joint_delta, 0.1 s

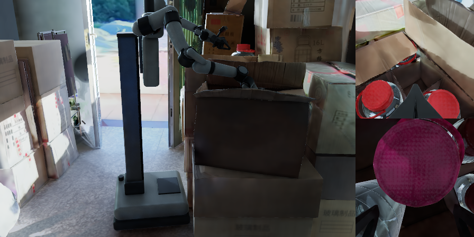R joints -20 36 -16 -74 -9 35 -56, 573 -327 816, 26 28 -93, 71 -70 -1, 89. L joints -53 71 -64 -117 66 4 -6, 540 115 1104, 65 -64 -41, -70 -71 0, 0. Torso joints 709. Base. Camera -58 -1870 1370, 12 93 -34, 99 -13 0

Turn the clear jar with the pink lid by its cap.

R495475503538481471500501 B500500500
